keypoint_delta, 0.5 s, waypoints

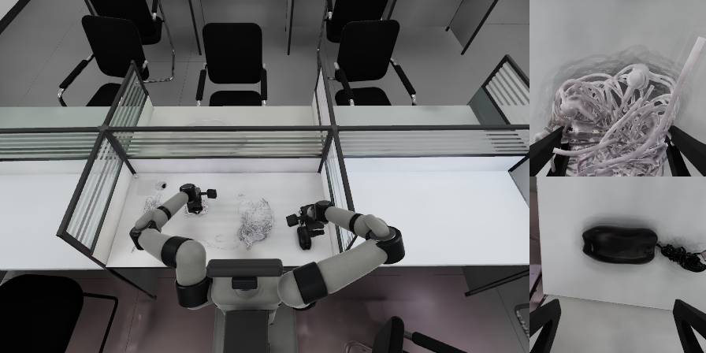R 203 1150 508, -1 100 0, -18 0 98, 89. L -330 1280 670, -1 100 -2, 22 -1 -97, 73. Camera 1302, 1 83 55, 100 -1 0

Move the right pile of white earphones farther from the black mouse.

R500500500500500496499500505 L502502502503501487497499521
